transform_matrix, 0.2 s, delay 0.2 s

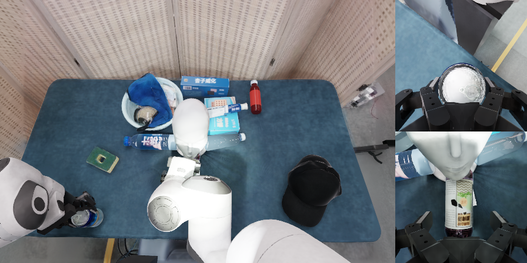R 389 21 130, 42 -7 -91, -18 -98 0, 85. L 245 361 93, -26 -22 -94, -63 78 -1, 62. Camera 237 -16 865, 40 1 -92, 4 -100 1
right matrix: 0.892 -0.179 0.415 0.389 -0.163 -0.984 -0.075 0.021 0.422 -0.001 -0.907 0.130; gripper: 0.085
left matrix: -0.732 -0.628 -0.264 0.245 -0.587 0.779 -0.221 0.361 0.344 -0.007 -0.939 0.093; gripper: 0.062

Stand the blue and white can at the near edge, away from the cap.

right matrix: 0.892 -0.176 0.417 0.388 -0.160 -0.984 -0.075 0.021 0.423 0.000 -0.906 0.130
left matrix: -0.735 -0.623 -0.268 0.247 -0.583 0.782 -0.219 0.362 0.346 -0.005 -0.938 0.090; gripper: 0.028
